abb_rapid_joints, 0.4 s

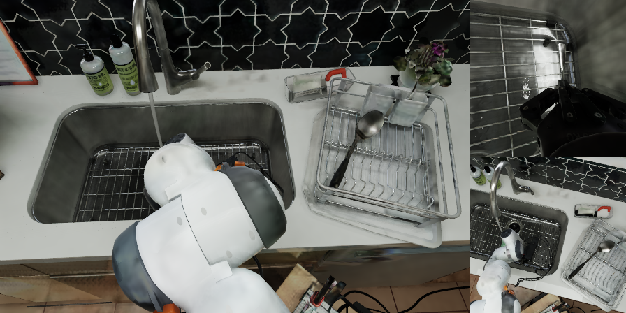R joints -10 39 -17 -115 -6 129 -62, 265 406 51, 7 -48 -87, -76 -59 26, 6. Camera 2 143 993, 40 36 -84, 67 -75 0
MoveAbsJ [-9.6,38.7,-16.6,-115.0,-5.8,128.9,-62.2], vmax, fine, tool0;
g_MoveTo 6.2;

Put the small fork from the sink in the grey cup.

MoveAbsJ [-9.7,32.6,-17.8,-116.6,-5.8,126.0,-61.7], vmax, fine, tool0;
g_MoveTo 0.4;
